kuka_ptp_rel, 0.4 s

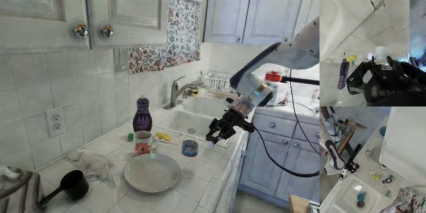R joints -36 16 -9 -123 60 118 -129, 491 -267 78, 50 55 -67, -71 71 5, 50. Camera 384 535 509, 40 -85 -34, -90 -44 3

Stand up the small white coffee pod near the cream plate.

PTP_REL {A1 -3.51, A2 3.49, A3 1.01, A4 1.00, A5 4.51, A6 -5.25, A7 -6.19}
GRIP(10.1)
